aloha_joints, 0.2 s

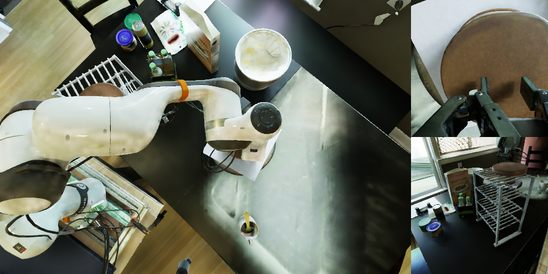R joints -8 44 -38 -87 27 122 54, 559 -436 210, -2 -3 -100, 97 -24 -1, 44. Camera 430 -375 968, 7 9 -99, 54 -84 -4
[-0.137, 0.765, -0.661, -1.521, 0.464, 2.129, 0.934, 0.50]

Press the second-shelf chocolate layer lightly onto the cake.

[-0.134, 0.761, -0.661, -1.528, 0.464, 2.134, 0.934, 0.50]
